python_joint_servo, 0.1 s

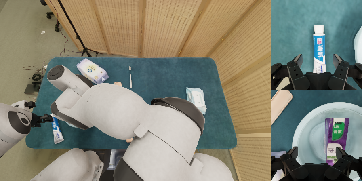R joints 47 29 9 -104 -6 132 138, 365 285 132, 0 0 -100, -84 55 0, 85. L joints 44 -11 9 -166 4 155 -21, 212 521 104, 0 0 -100, 42 -91 0, 66. Camera 152 -23 857, 37 2 -93, 6 -100 0
right.servo_j([0.828, 0.500, 0.162, -1.823, -0.105, 2.312, 2.405])
right.gripper.move(0.085)
left.servo_j([0.773, -0.186, 0.154, -2.900, 0.068, 2.711, -0.364])
left.gripper.move(0.066)

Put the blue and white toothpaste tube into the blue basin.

right.servo_j([0.775, 0.459, 0.155, -1.879, -0.094, 2.329, 2.346])
left.servo_j([0.767, -0.093, 0.153, -2.939, 0.049, 2.844, -0.369])
